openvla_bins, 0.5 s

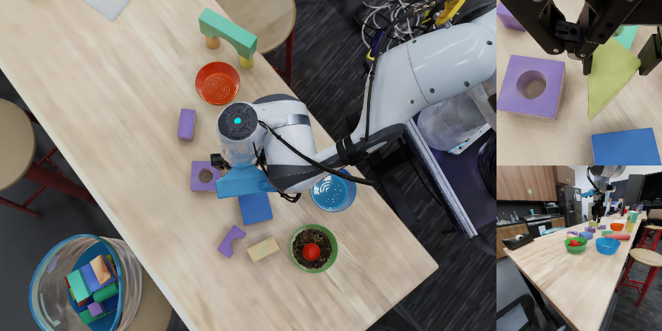R -14 2 1156, 1 23 97, 99 -10 1, 49. Camera 1243, 0 -19 -98

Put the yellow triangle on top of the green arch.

126 83 114 83 166 169 28
